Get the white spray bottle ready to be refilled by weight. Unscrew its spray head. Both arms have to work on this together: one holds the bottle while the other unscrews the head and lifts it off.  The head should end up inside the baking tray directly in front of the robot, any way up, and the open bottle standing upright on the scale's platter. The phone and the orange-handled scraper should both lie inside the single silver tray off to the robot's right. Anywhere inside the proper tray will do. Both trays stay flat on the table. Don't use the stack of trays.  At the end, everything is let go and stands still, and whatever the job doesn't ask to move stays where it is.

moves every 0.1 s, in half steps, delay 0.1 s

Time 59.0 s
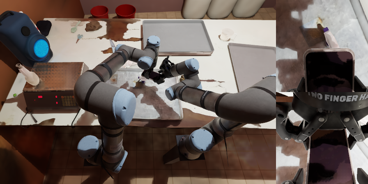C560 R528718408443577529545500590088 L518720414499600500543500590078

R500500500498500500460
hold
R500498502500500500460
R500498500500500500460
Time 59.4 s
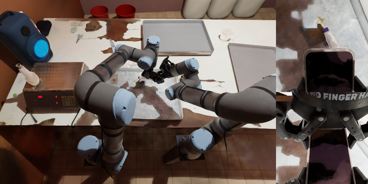C560 R528719408443577528545500589078 L518721414499600500543500590078

R500498500500500500460
R500498500500500500460
hold
hold
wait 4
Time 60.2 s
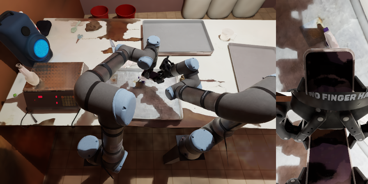C560 R528719408443577528545501589078 L518721414499600500543500590078

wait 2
L500500500500500500514
L500500500500500500510
L500500500500500500510
L500500500500500500510
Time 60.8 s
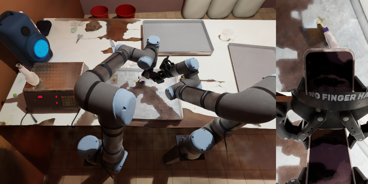C560 R528719408443577528545501589078 L518720414500600500543500590078

L500500500500500500509
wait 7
L496480502
L492460503
R514502493 L479416511
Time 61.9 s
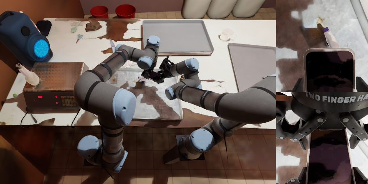C560 R528718408443577528545500589078 L518720414499600500543500590087

R531502484 L469376516
R574502467 L459364519
R613502451500502500490 L454362523
R655506452500510500490 L461390519
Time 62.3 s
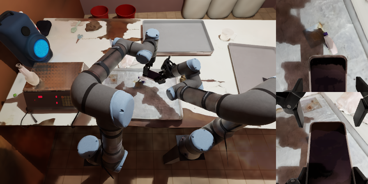C560 R532718407443577528545500589078 L515708415499600500543500590087

R683512458500520500490 L467416516
R702518471500528500490 L477446511
R714522482500536500490 L486468507
R719524490500540500490 L492482503
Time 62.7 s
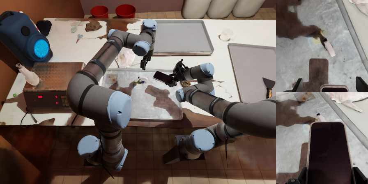C560 R552719402445577532551500586078 L510697417499600500543500590087

R723526494500542500490 L496490502
R723526496500544500490 L498496502
R723528498500544500490
R725528499500544500490
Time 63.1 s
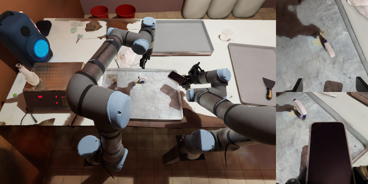C560 R578722402451577541565500576078 L510695417499600500543500590087

R724528501500544500490
R724526501500544500490
R724526501500544500490
R726526501500544500490
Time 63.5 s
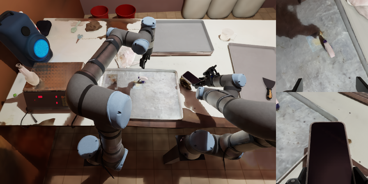C560 R605726402460577549578500563078 L509695418500600500543500590087

R726526501500544500490 L502504498
R726526501500544500490
R726526501500544500490
R726526501500544500490
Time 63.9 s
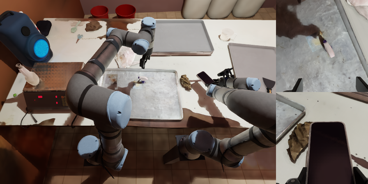C560 R632729403470577556588500548078 L510695418500600500543500590087

R726526501502546500490
R727526499502546500490
R729526499500546500490
R729526499500546500490
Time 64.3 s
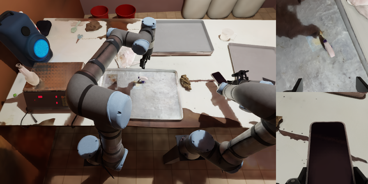C560 R659732403480577561595500531078 L510695417500600500543500590087

R729528499500544500490
R727528499500544500490
R727528499500544500490
R723528498500544500490
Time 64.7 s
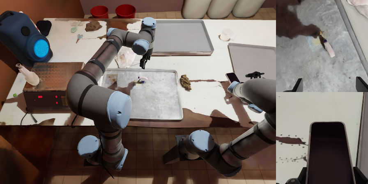C560 R686735403492577563599500513078 L510696417500600500543500590087

R719526498500544500490
R694530499500538500490
R671536497500534500490
R628554498500526500490
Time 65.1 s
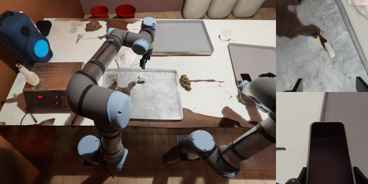C560 R712738403503577564600500495078 L510696417500600500543500590087

R592570498500518500490
R558580498500512500490
R532586498500506500490
R518574497
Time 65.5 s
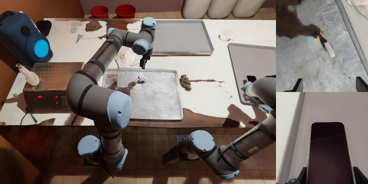C560 R724745403509577563599500486078 L510696417500600500543500590087

R508560499
R504540498
R504524498
R502514498
